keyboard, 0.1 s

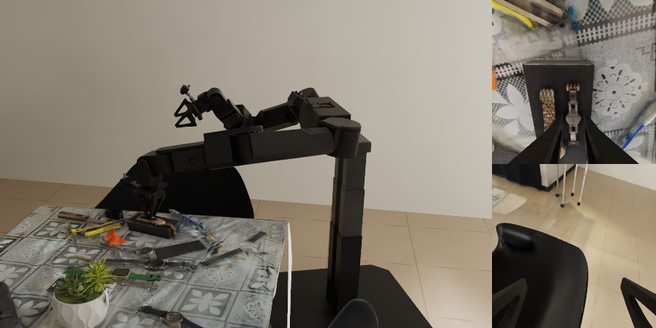R -264 620 2200, -86 51 -5, -14 -14 98, 99. L -294 769 1658, -4 100 3, 43 -1 90, 22. Base. Camera 819, 0 34 94, 100 0 0

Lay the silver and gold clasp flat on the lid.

L> d1 x1
